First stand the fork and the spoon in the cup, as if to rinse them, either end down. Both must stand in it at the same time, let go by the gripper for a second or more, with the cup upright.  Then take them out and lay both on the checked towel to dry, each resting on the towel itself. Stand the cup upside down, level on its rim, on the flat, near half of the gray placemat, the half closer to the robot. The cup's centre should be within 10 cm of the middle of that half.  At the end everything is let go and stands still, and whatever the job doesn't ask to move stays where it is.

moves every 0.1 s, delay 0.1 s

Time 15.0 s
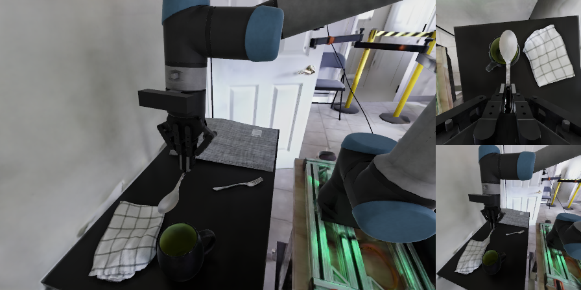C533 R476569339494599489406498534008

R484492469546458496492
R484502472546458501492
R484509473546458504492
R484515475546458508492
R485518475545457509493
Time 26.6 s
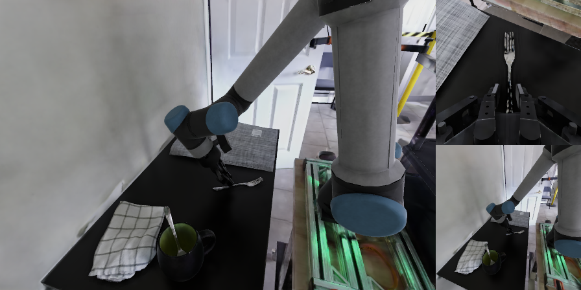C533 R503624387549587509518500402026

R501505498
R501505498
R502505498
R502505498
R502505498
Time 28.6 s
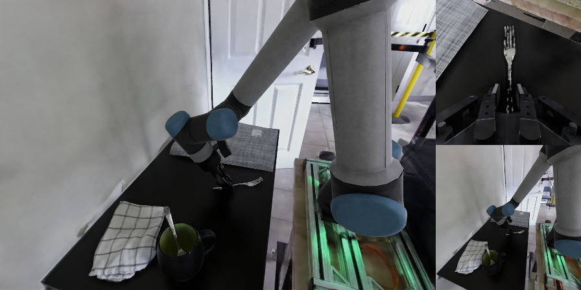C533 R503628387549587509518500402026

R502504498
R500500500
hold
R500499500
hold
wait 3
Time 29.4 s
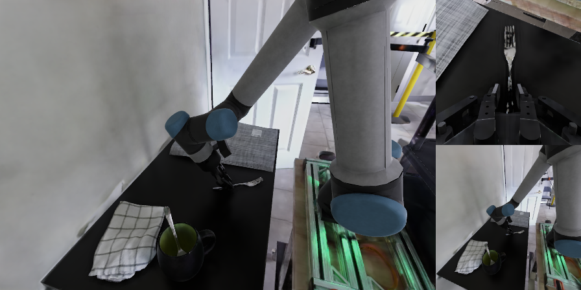C533 R503628387549587509518500402026

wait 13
R500499499
R500499497
R500499497500500500474
R500499498500500500474
R501499498501500500474
hold
R501499499501500501490
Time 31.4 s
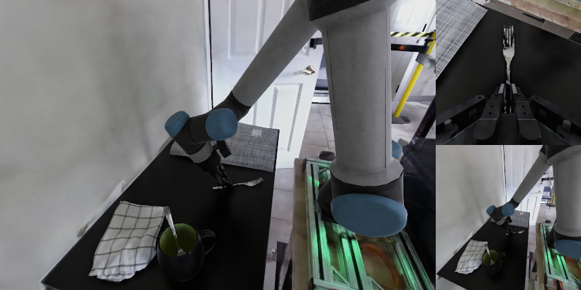C533 R503628387549586509518500402010

R501499499500500500493
R500500500500500500493
R500500500500500500493
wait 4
R499477498500500502493
R498455495499500503493
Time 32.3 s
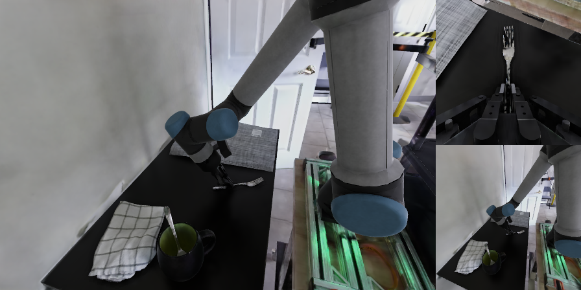C533 R503628386549587509517501402008

R493434485498500510493
R488420476497499515493
R483414464496499523493
R479412455495499528493
R475413447494499533493
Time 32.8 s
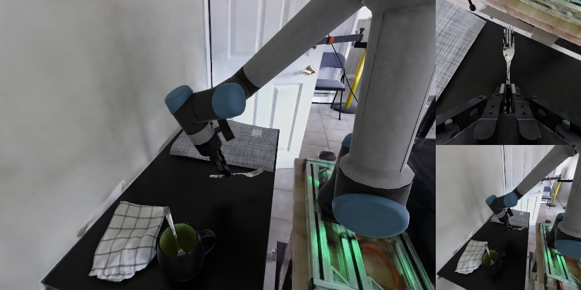C533 R500610381539592508518501402008

R473415441493499537493
R470420434492499541493
R469424430492498543493
R466430424491498547493
R464435420491498550493
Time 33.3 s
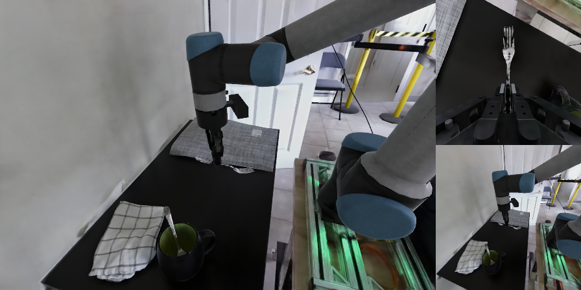C533 R492585364501600501518501402008

R461446415490498553493
R460455411489498555493
R460471411489498555493
R470482429491498543493
R472492433491498541493
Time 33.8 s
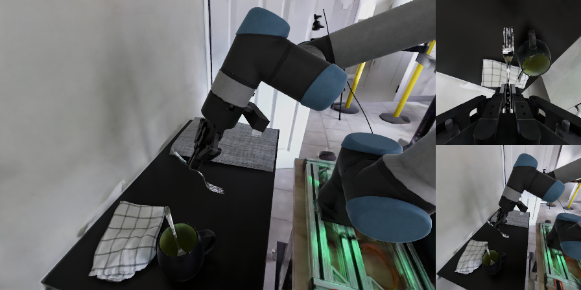C533 R479570339449586492519502402008

R481498447493499531493
R482503452493499529493
R484507454494499528493
R488507465495499521493
R493506476497499514493
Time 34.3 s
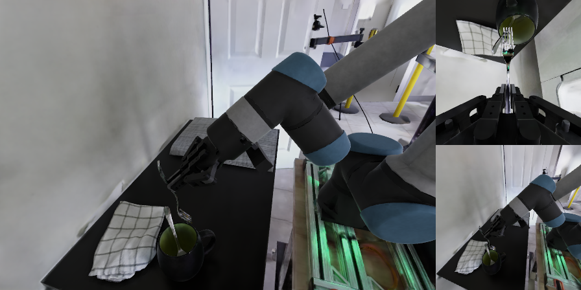C533 R472569324424564486519501402008

R497504486498500508493
R499503493499500503493
R500503497
R500502499
R500502500
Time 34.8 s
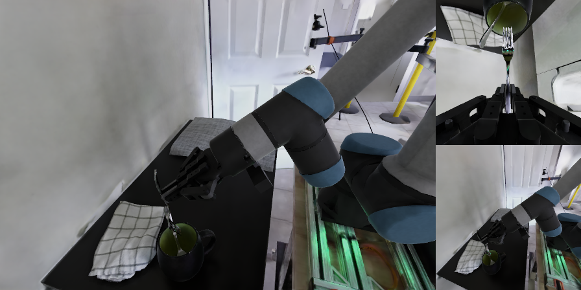C533 R471570318417554484520501402008

hold
hold
hold
hold
hold
hold
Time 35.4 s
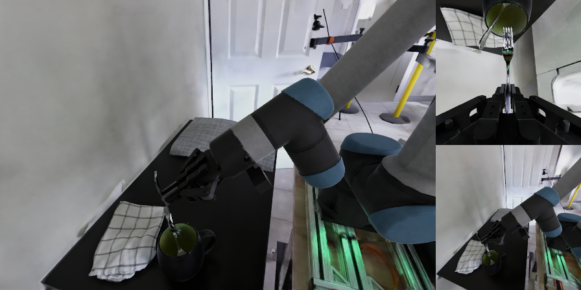C533 R471571318418554484520501402008

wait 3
R498504499
R496510499
R495516499
R494521499
R494524499
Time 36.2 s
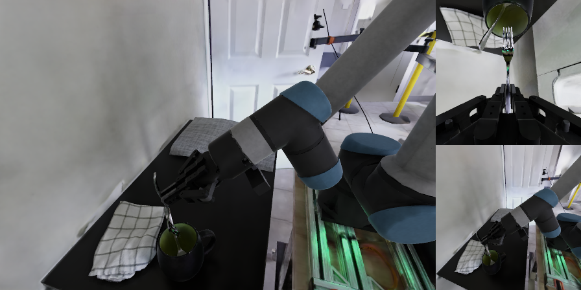C533 R470572318417554484520501402008

R493525499
R494524499
R495524499
R496525499
R496526499
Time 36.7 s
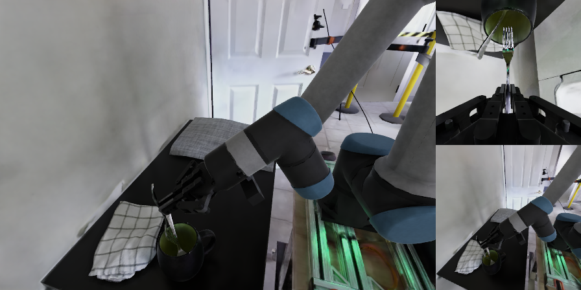C533 R468579318417554484520501402008

R496527499
R496526498
R497525498
R498521498
R498519499
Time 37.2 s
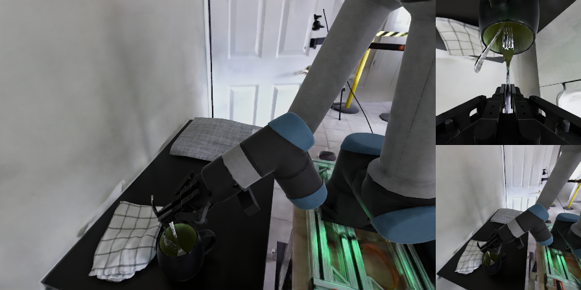C533 R466585318417554484520501402008

R499518499
R499518499
R500518499
R500517499
R500516499
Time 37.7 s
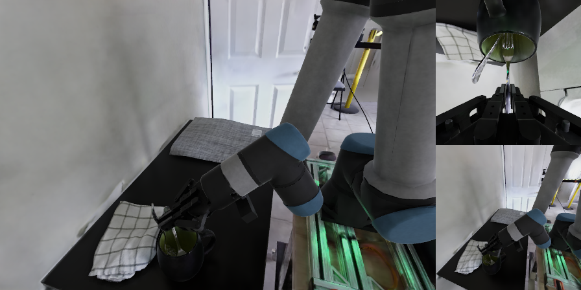C533 R466590318417554484520501402008

R501514499
R501513499
R501512499
R501511499
R501510499
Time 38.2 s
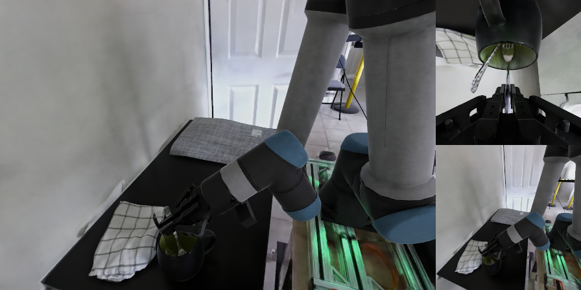C533 R465594318417554484520501402008

R500510499
R500508499
R501508499
R501507499
R501506499
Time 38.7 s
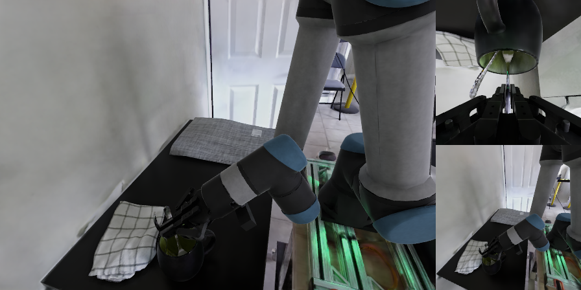C533 R465596318417554484520501402008

R501506499
R501506499
R501506499
R501507500
R501507500
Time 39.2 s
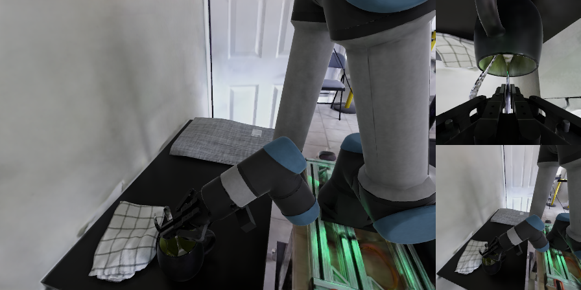C533 R465597318417554484520501402008

R501507500
R501506499
R501506499
R501506499
R501505499
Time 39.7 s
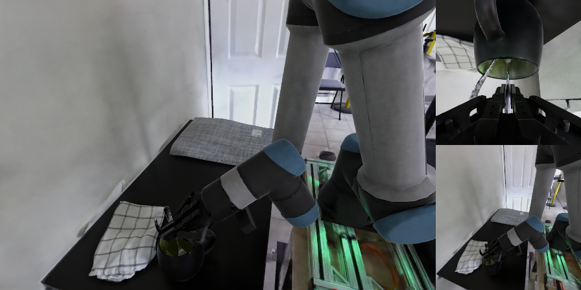C533 R466598318417554484520501402008

R501504499
R501503499
R501503499
R501502500
R500502500
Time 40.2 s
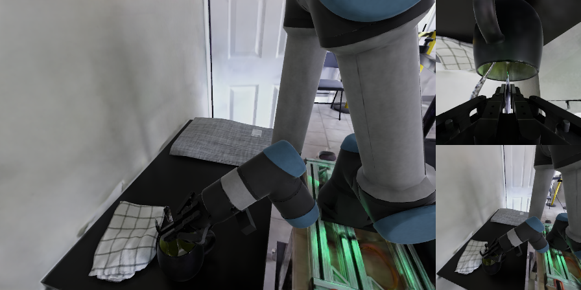C533 R466599318417554484520501402008

hold
hold
R500500500500500500514
R500499500500500500512
R500499500500500500512
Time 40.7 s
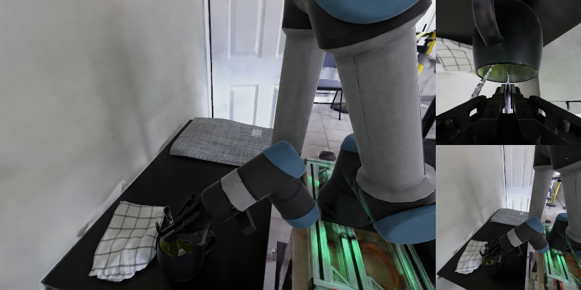C533 R466600318418554484520501402008

R500499500500500500512
hold
hold
hold
hold
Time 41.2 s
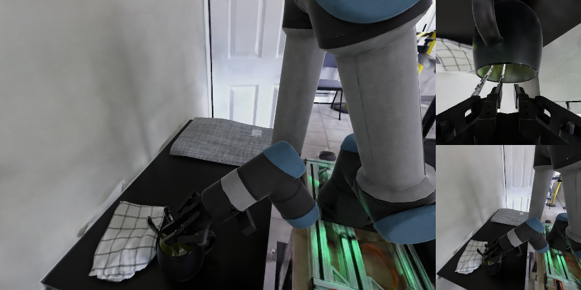C533 R466600318418554484520501402020

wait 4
R507488502500500497500
R515476503501500494500
R512468503502500487507
R508464502503500480507
R501465500504500475512
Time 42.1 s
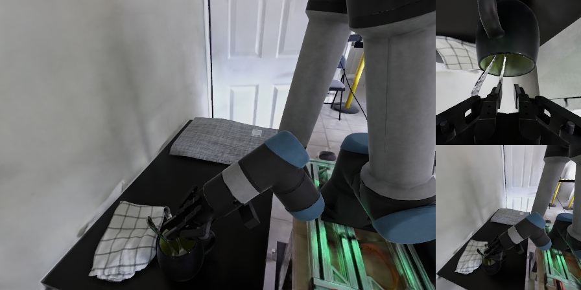C533 R468595318420558484519500402020

R497465499505500472511
R497472499505500478505
R498479499504499485500
R499486499502499491500
R499492500501499496500
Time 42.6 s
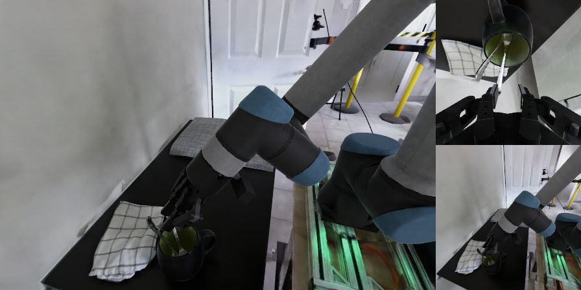C533 R467587318436576487519500402031

R499496500
R499498500
hold
hold
hold
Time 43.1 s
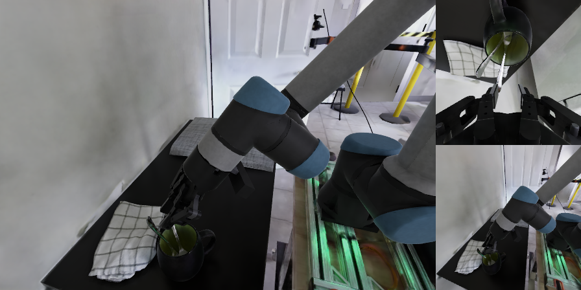C533 R467585318438578487520500402031

hold
hold
hold
hold
hold
R501502500
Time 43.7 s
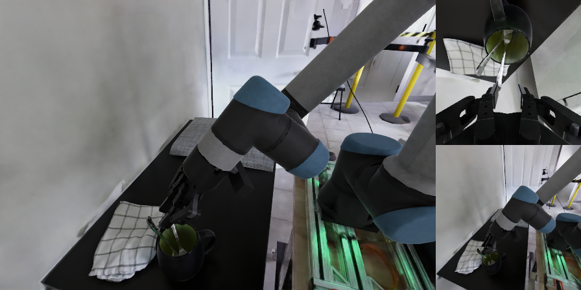C533 R467585318438577487520500402031

R501502500
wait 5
R497503502499507499500
R494506504498513498500
R494506504498513498500
R491506505497517498500
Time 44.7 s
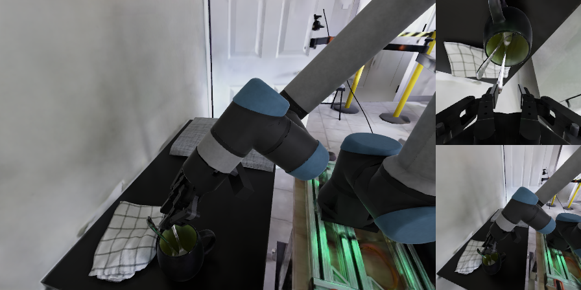C533 R467586318438578489516499401031

R491506505497518498500
R491505504497517498500
R490506504497514498500
R491506503498512499500
R491506502498509499500
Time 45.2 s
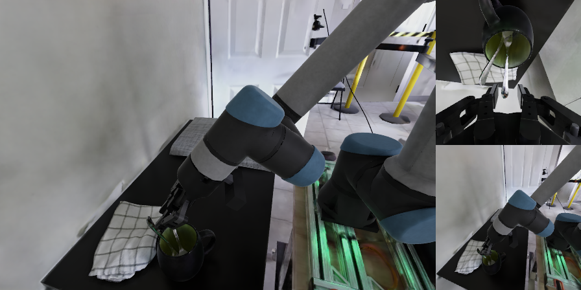C533 R465588320439579497500496400031

R491506502499508499500
R492505501499506500500
R492504501499506500500
R493503501499505500500
R494503500499503500500
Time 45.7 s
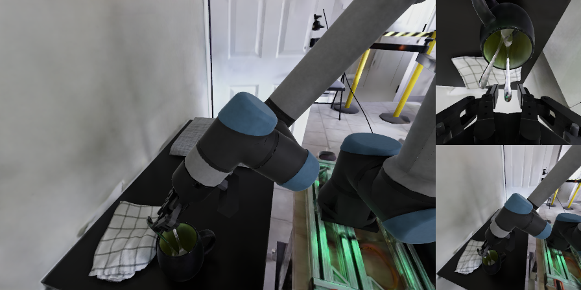C533 R463591321441580501490494401031

R494503500
R494502500
R495502500
R495501500
R495501500
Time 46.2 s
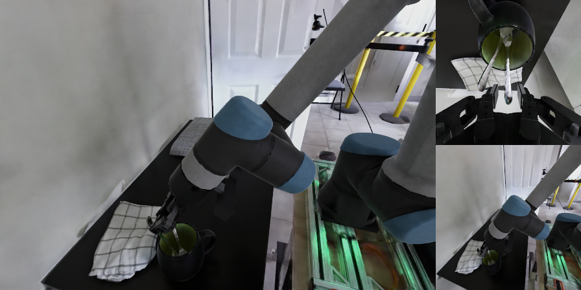C533 R462593321441581502488493401031

R495501500
R495501500
R495501500
R495501500
R495501500
